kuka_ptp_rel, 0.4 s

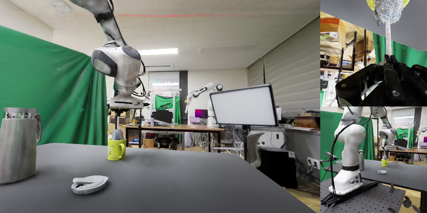R joints -12 16 9 -123 90 149 -123, 664 34 220, 60 50 -62, -64 77 0, 6. Camera 54 -360 206, 96 27 8, 27 -96 1

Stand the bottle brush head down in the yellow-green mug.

PTP_REL {A1 2.85, A2 3.97, A3 -0.75, A4 3.27, A5 -8.92, A6 3.49, A7 9.55}
GRIP(0.2)
